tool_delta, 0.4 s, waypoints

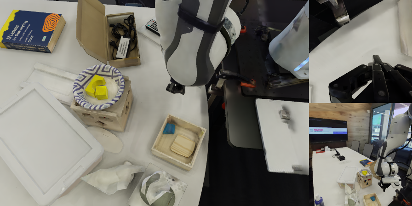R 86 596 342, 16 98 -9, -56 1 -83, 0. Camera 679, -1 90 45, 100 1 0

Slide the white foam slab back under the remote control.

R479449491498503503500
